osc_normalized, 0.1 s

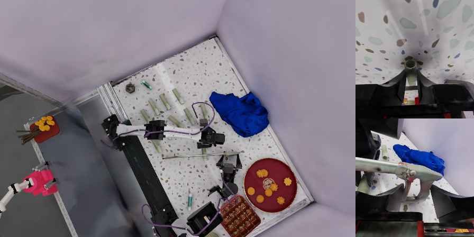R 474 -153 105, 61 79 -2, 74 -57 35, 69. L 382 -36 19, 2 0 -100, 91 -42 2, 25. Camera 219 -13 1434, 9 13 -99, 84 -54 0

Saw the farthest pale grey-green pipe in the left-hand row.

[-0.005, 0.001, 0.051, -0.004, 0.033, 0.001, 0.32, 0.004, -0.005, 0.025, 0.000, 0.000, 0.000, 1.00]
